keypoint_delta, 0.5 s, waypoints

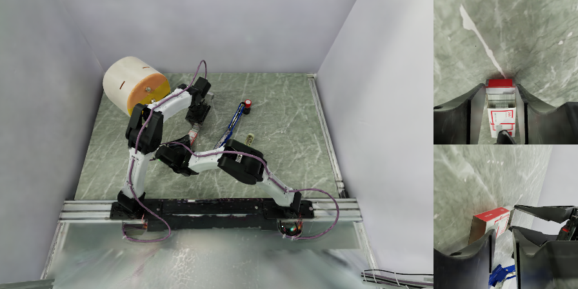R -129 901 498, -15 45 88, -9 -90 44, 21. L -84 909 584, 10 97 23, 91 0 -42, 34. Camera 936, 1 89 46, 100 -1 0

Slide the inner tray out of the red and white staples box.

R499500498500505498499497502 L494502488493501497501501493
